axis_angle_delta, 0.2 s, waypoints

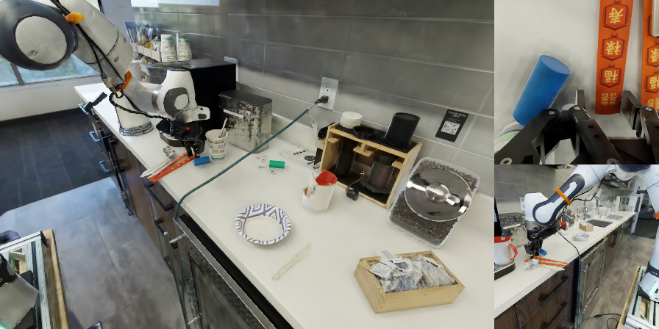R 630 236 12, 7 2 -100, -26 97 0, 42. Camera 248 -580 519, 54 66 -53, 78 -63 2

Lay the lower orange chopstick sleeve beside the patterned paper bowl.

position: -0.3 0.5 -0.4; rotation: 0.15 -0.59 0.79 2.5; gripper: 4.2
